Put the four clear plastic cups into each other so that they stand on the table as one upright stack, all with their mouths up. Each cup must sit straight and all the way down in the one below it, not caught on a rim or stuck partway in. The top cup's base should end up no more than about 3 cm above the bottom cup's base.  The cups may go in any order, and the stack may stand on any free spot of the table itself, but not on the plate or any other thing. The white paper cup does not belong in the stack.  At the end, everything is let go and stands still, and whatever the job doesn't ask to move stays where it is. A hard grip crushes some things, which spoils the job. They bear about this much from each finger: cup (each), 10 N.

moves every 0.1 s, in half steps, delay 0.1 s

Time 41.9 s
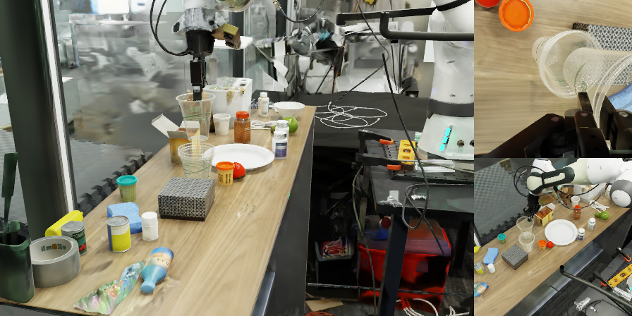C521 R474579554498593463494463407006e588473572

hold
hold
hold
R500512500
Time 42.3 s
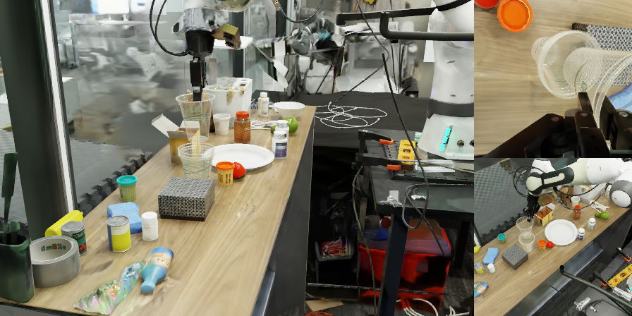C521 R474579554498593464494463407006e587474572

R499526497
R499546494
R497562493
R494576494
R494584494
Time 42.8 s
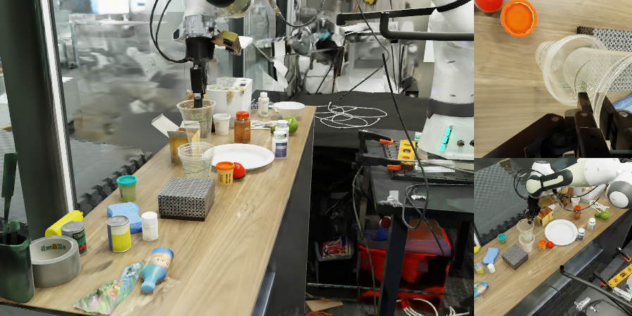C521 R475586554500593464493465407006e585476572

R495582492
R495576492497500505500
R495562490494500506500
R495550490494500506500
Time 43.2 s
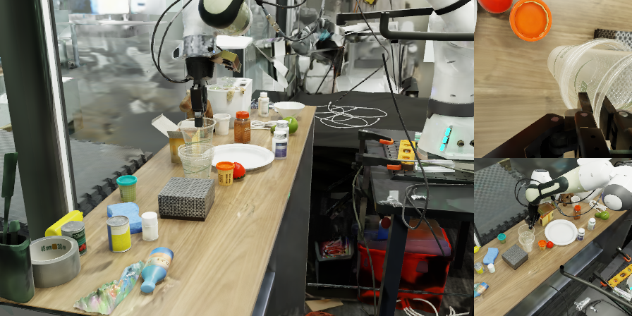C521 R475597554500594466492466406006e582480571

R493536488493500507500
R492526490493500507500
R492514490493498507521
R494506491493498507521
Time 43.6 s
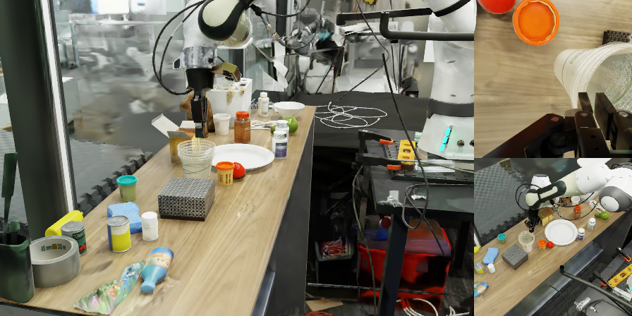C521 R475603554501594466492466406009e580482571

R492500490493500507518
R492498490493500507509
R492498490493500507500
R494498491493500507500
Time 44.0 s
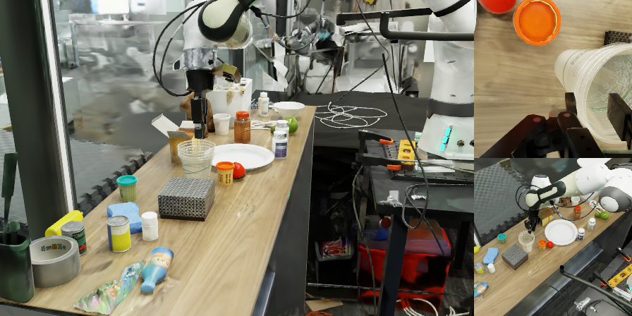C521 R475603554500594466493466406028e579483571

R496500495494500506500
hold
R504502501
R504502501
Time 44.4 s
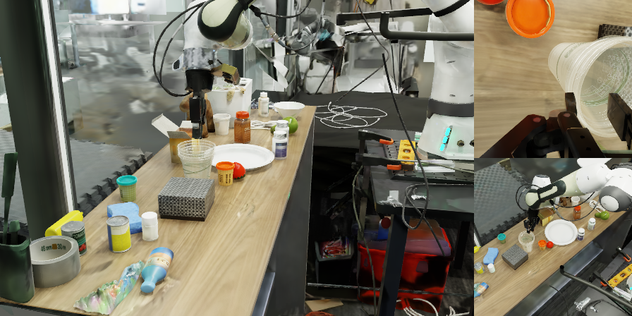C521 R474603553498593463494463407028e579483571

R506500499
R504480501
R504462505
R504432512501500498540
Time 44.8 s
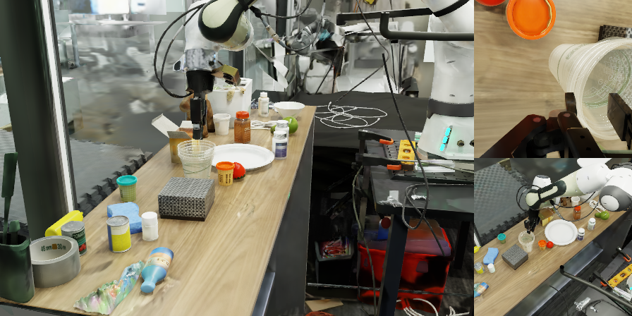C521 R474603553497593463494463407028e580482572

R505406518501500498540
R510386521501500496540
R514376526502500494540
R517388528504500493535
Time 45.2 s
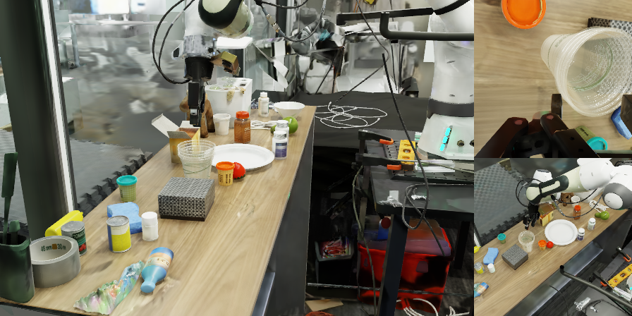C521 R473593554495592461495461408053e583479573

R517402528504500493526
R516436523504502493517
R515464517505502492508
R515486514507502493500
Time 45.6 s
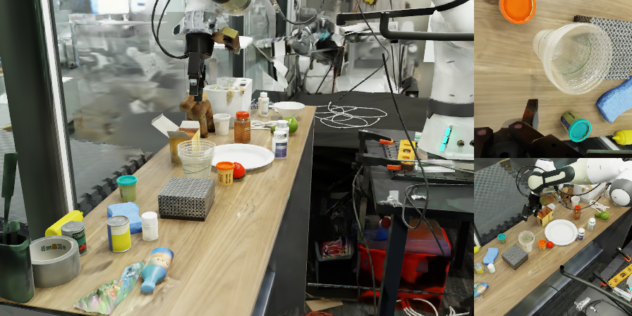C521 R473580556495592460495460408083e587474574

R514496512507502493500
R512496510507502493500
R512496510507502493500
R511494509504500493500
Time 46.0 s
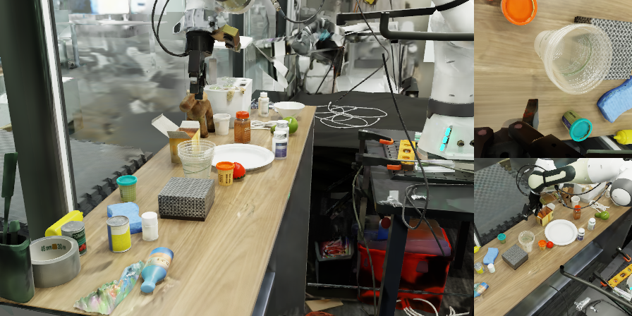C521 R474579557496592461495461408083e588473574

R507492504503500495500
R502490501
R498492499
R497496498
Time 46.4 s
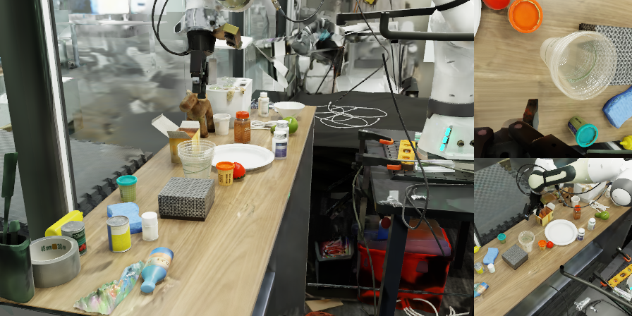C521 R475579558498593463493463407083e588473574

hold
hold
hold
hold
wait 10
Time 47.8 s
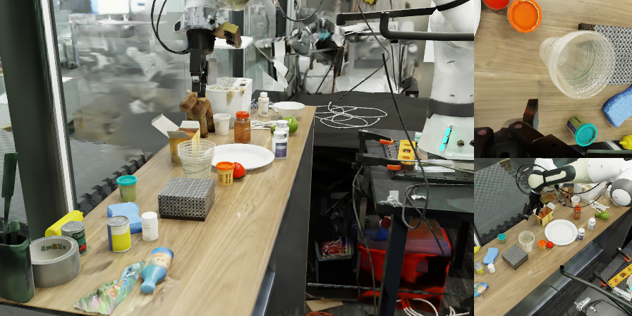C521 R475578558498593463493463407083e588473573

hold
hold
hold
hold
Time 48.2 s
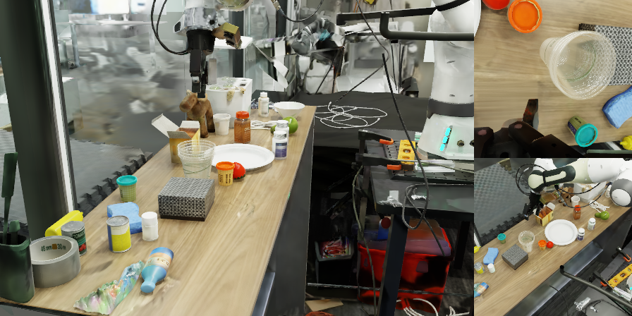C521 R475579558498593463493463407083e588473573

hold
hold
hold
hold
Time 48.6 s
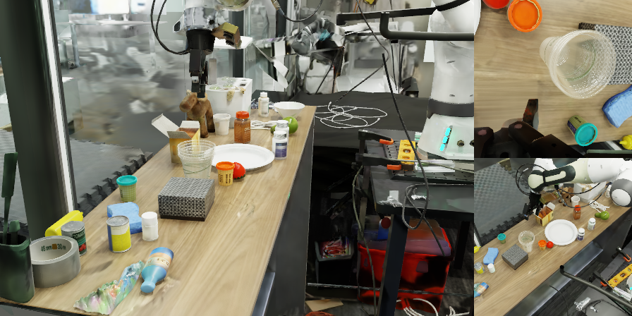C521 R475579558498593463493463407083e588473573

done
